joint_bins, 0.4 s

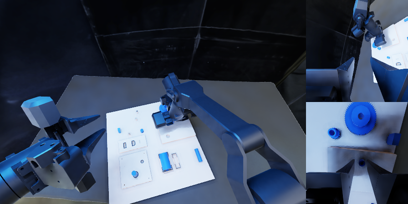R joints 22 130 105 -57 0 0, 439 -73 38, 14 6 -99, 37 -93 0, 24. L joints -17 51 53 -26 13 69, 286 122 303, 79 -47 -39, -53 -21 -82, 33. Camera 173 -18 561, 57 7 -82, 6 -100 -4

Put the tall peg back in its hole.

139 119 141 105 127 127 106 128 128 128 128 128 128 102
